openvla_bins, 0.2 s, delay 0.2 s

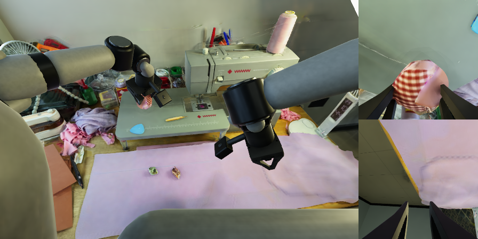R 226 107 446, 47 73 50, 11 -61 78, 25. L -127 -72 637, -18 55 81, -70 51 -50, 46. Base. Camera 545, 0 -70 -72

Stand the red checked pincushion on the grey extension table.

128 128 128 128 128 128 75 128 134 134 127 128 127 101 128 128 128
